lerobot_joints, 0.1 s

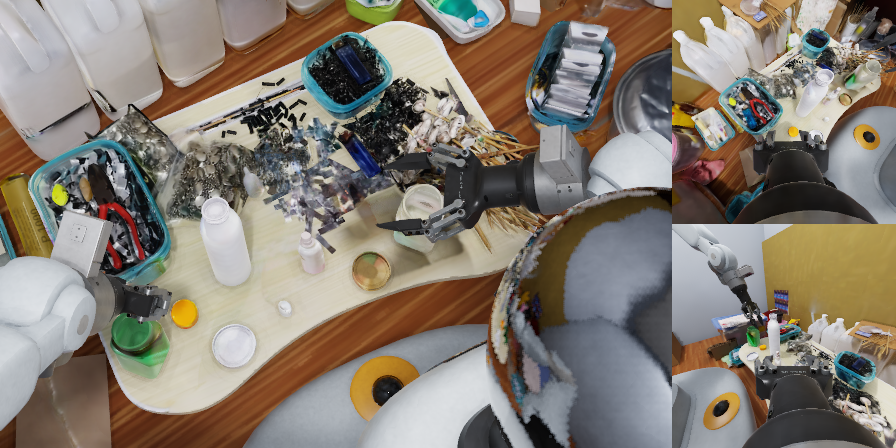R joints -87 52 30 120 18 -20 -44, 375 -82 165, 47 78 -41, 85 -52 -1, 76. L joints 115 31 -47 -119 -96 25 -2, 403 228 125, 27 -29 -92, -67 -74 3, 57. Camera -34 177 1230, 35 -16 -92, -43 -90 0
{"right_j1.pos": -87.5, "right_j2.pos": 52.1, "right_j3.pos": 29.8, "right_j4.pos": 120.4, "right_j5.pos": 17.7, "right_j6.pos": -20.5, "right_j7.pos": -43.7, "right_grip.pos": 75, "left_j1.pos": 114.8, "left_j2.pos": 30.5, "left_j3.pos": -47.0, "left_j4.pos": -118.9, "left_j5.pos": -95.6, "left_j6.pos": 24.8, "left_j7.pos": -2.3, "left_grip.pos": 56}

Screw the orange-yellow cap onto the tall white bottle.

{"right_j1.pos": -79.5, "right_j2.pos": 53.1, "right_j3.pos": 22.9, "right_j4.pos": 116.8, "right_j5.pos": 16.4, "right_j6.pos": -20.1, "right_j7.pos": -46.0, "right_grip.pos": 75, "left_j1.pos": 117.6, "left_j2.pos": 38.6, "left_j3.pos": -49.3, "left_j4.pos": -115.9, "left_j5.pos": -98.4, "left_j6.pos": 26.5, "left_j7.pos": -0.8, "left_grip.pos": 55}
